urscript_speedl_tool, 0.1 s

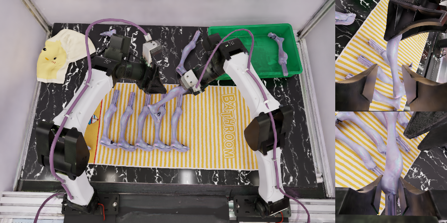R 61 778 334, -76 58 -30, -53 -29 80, 30. L -17 743 332, 86 51 8, 39 -55 -74, 50. Camera 911, 1 95 31, 100 -1 0

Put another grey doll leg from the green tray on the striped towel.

speedl(in_tool([0.000, 0.000, 0.000, 0.00, 0.00, 0.00]), a=5) # right
rq_move(255) # right
speedl(in_tool([-0.046, 0.016, 0.121, -0.04, -0.03, 0.02]), a=5) # left
rq_move(105) # left
